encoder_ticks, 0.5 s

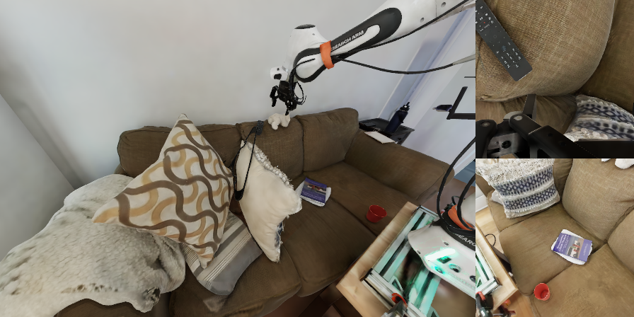R joints 4 21 4 -99 -19 132 -81, 712 51 562, 26 -18 -95, -96 -17 -23, 89. Camera 147 671 796, 69 -45 -57, -52 -85 5
2094,2284,2091,926,1835,3550,1131,89

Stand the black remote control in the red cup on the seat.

2041,2480,2111,1073,1748,3717,788,89
